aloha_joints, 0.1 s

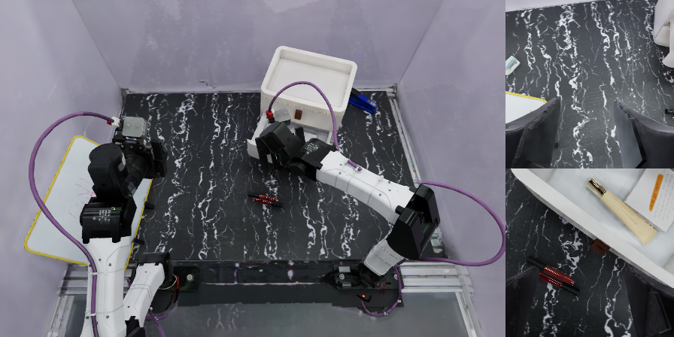R joints 49 92 82 -42 26 24, 310 -46 193, 70 12 -70, 24 -97 7, 84. L joints 1 42 63 -39 9 3, 251 286 323, 94 -14 -31, -14 -99 0, 54. Camera -178 32 975, 50 0 -87, -1 -100 -1
[0.024, 0.740, 1.097, -0.681, 0.156, 0.050, 0.59, 0.854, 1.604, 1.429, -0.732, 0.455, 0.423, 0.92]

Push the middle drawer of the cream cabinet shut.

[0.024, 0.740, 1.097, -0.681, 0.156, 0.050, 0.59, 0.969, 1.597, 1.298, -0.618, 0.836, 0.714, 0.92]
